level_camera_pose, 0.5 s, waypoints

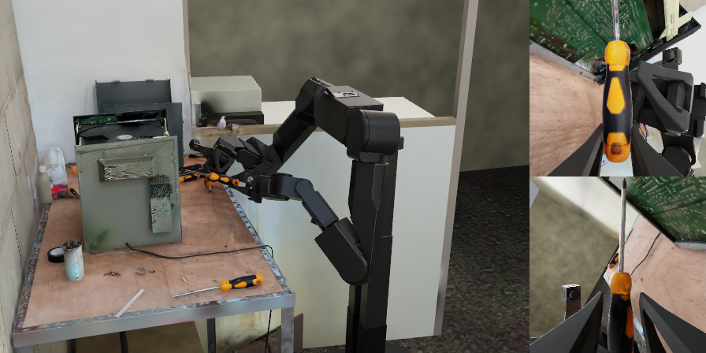R -143 635 1757, -6 18 -98, -54 82 18, 35. L -95 665 1769, -89 8 46, 17 -85 49, 25. Base. Camera 783, 0 34 94, 100 0 0
R464659689494518402446582518035 L476666692411508546517415549025 B500500500

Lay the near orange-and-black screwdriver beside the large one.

R459660717493546412440569541035 L486665668418542538497430571000
